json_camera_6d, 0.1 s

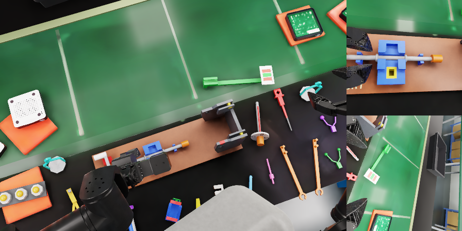R 383 -91 968, -55 -42 72, 76 -61 22, 92. L -103 137 1119, 15 -8 99, 32 95 3, 24. Camera 1142, 0 -29 -96
{"right": {"position": [0.383, -0.091, 0.968], "rotation": [-0.344, -0.671, -0.657, 0.762, -0.608, 0.223], "gripper": 0.092}, "left": {"position": [-0.103, 0.137, 1.119], "rotation": [0.936, -0.310, -0.169, 0.319, 0.947, 0.027], "gripper": 0.024}}

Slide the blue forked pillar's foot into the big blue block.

{"right": {"position": [0.383, -0.091, 0.968], "rotation": [-0.344, -0.671, -0.657, 0.762, -0.608, 0.223], "gripper": 0.092}, "left": {"position": [-0.102, 0.137, 1.119], "rotation": [0.936, -0.310, -0.169, 0.319, 0.947, 0.027], "gripper": 0.026}}
